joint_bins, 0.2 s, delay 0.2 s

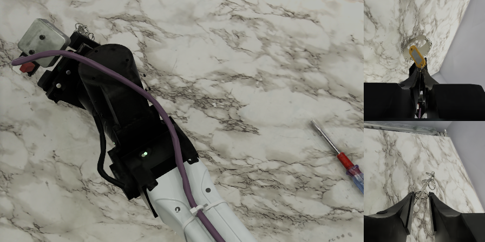R joints 55 137 114 6 -4 -31, 406 253 150, 50 81 -30, 82 -33 47, 24. L joints 37 99 107 -78 27 -57, 337 439 266, 51 -16 -84, 86 4 51, 2. Camera 134 -4 755, 36 14 -92, 37 -93 0

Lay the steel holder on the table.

132 140 142 118 132 134 42 128 128 128 128 128 128 0
